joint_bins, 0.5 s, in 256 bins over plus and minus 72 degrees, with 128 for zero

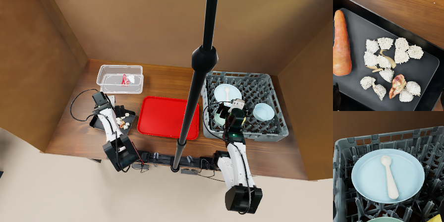R joints -2 39 26 -6 12 4, 291 -292 232, 91 -22 -35, -24 -97 0, 94. L joints 38 65 47 -49 8 19, 219 385 149, 40 13 -91, 29 -96 -1, 94. Camera -178 43 992, 47 3 -88, 9 -100 1

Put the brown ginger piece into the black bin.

128 128 128 128 128 128 254 128 128 128 128 129 128 255
